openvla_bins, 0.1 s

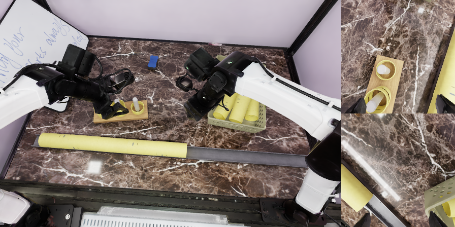R 86 -11 665, -21 37 91, 71 -58 40, 64. L -163 -41 652, 55 18 81, 38 82 -44, 78. Camera 724, 2 -46 -89

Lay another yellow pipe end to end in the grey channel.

134 122 128 127 131 137 181 133 127 122 133 136 125 235
